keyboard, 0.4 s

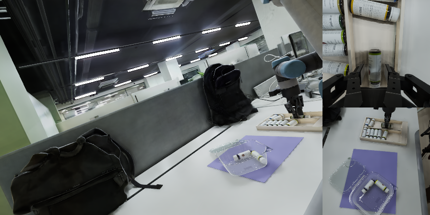R 618 353 813, -1 100 0, 90 1 45, 38. Camera 384, -3 7 100, 93 37 0

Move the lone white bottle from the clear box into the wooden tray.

> r49
